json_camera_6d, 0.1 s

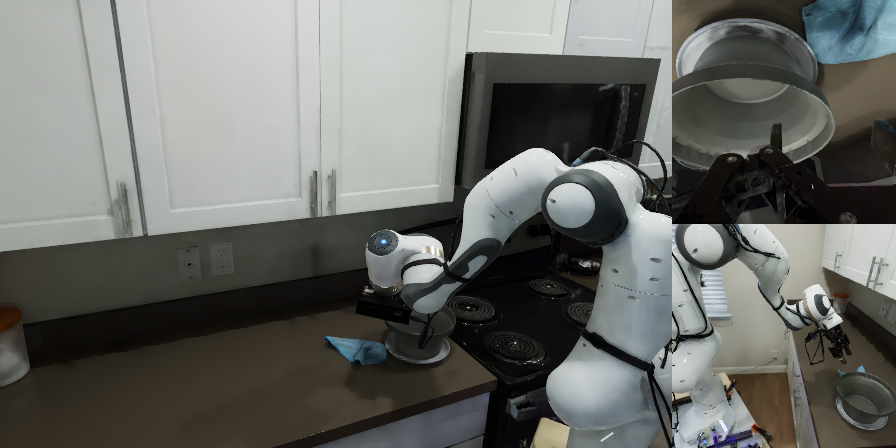R 153 248 1225, 14 60 78, -95 -15 28, 68. Camera 794, 0 -95 -30
{"arm": {"position": [0.153, 0.248, 1.225], "rotation": [-0.283, 0.784, -0.553, -0.949, -0.145, 0.279], "gripper": 0.068}}

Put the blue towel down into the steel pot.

{"arm": {"position": [0.101, 0.262, 1.232], "rotation": [-0.264, 0.735, -0.625, -0.955, -0.107, 0.277], "gripper": 0.073}}
